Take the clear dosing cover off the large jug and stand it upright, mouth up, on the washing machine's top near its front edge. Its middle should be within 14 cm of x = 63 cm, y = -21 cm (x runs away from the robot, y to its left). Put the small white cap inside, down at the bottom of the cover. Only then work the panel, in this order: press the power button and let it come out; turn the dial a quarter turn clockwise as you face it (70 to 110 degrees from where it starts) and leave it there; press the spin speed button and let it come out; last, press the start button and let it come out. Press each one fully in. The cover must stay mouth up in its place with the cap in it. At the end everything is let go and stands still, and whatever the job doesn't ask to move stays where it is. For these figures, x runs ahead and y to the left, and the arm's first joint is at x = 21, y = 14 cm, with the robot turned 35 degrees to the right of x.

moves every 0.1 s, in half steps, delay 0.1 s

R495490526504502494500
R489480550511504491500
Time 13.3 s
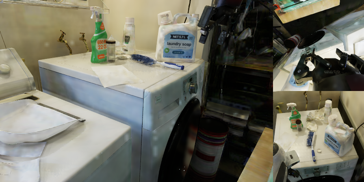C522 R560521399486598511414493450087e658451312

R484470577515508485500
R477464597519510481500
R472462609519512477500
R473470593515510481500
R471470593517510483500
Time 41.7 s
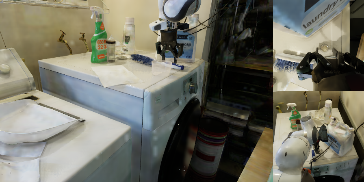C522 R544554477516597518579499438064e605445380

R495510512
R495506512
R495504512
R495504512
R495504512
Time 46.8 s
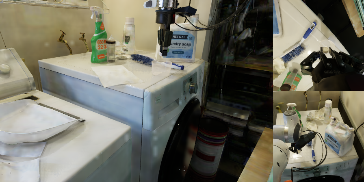C522 R528536439504600499511499401032e610438360

R495506480502512506490
R495506482504512506490
R495506484504512506490
R497506490504508506490
R498504494504504504490
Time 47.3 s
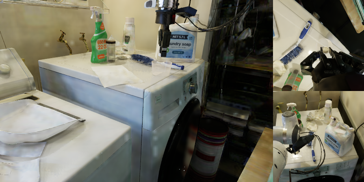C522 R527537435503600498503498400032e611437358

R500504498
R500504500
R500504500
R500504500
R500504500
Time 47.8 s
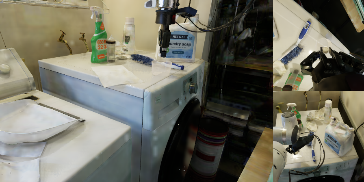C522 R527537435502600498502498400032e611437358

hold
hold
hold
hold
hold
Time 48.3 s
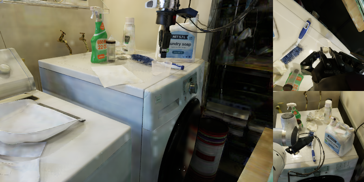C522 R527537435501600500502500400032e612437357

hold
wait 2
R500514502
R502526504
R502542504
R502550504
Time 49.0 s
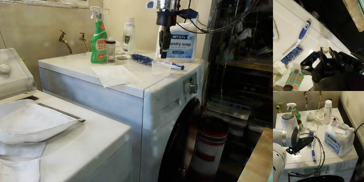C522 R528538435501600500501500400032e612437357

R498548504
R498544504
R496538506
R496532506
R496530506
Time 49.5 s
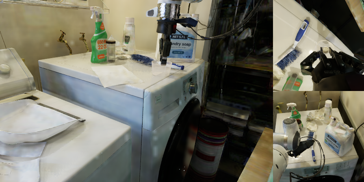C522 R528546435500600499501499400032e611437358

R496524506
R496524506
R496524506
R498524508
R498520508
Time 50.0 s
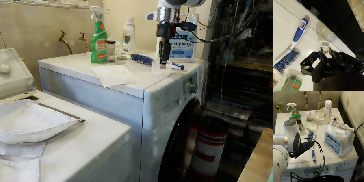C522 R528549434500600499501499400032e610438360

R498516508
R498512508
R496508508
R498508506
R498504506
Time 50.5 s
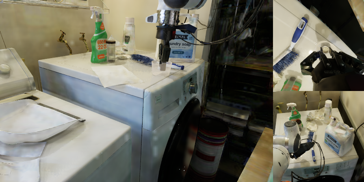C522 R528551435500600499501499400032e610438360

R498502506
R498498506
R496496504
R496496504
hold
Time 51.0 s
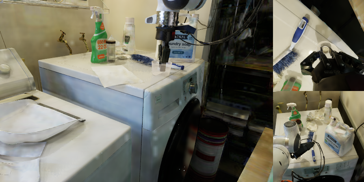C522 R528551435501600500502500400032e609438361

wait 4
R502500498
R502498498
R502498498
R502498498
R502500496
R502500496
R502500498
hold
